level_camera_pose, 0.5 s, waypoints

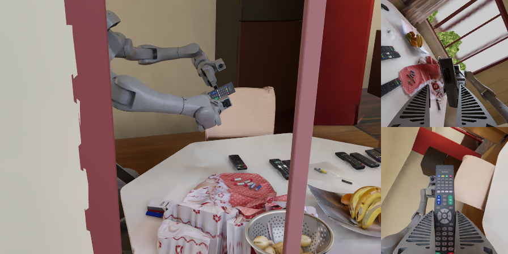R 74 522 1774, 2 7 100, 38 92 -8, 48. L 113 498 1910, 17 17 -97, -46 -86 -23, 67. Camera 834, 0 34 94, 100 0 0
R518630694502507600538592492048 L528625728517517403454414477067

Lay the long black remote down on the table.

R514629702504493600533594505008 L526623729522510403465408482069
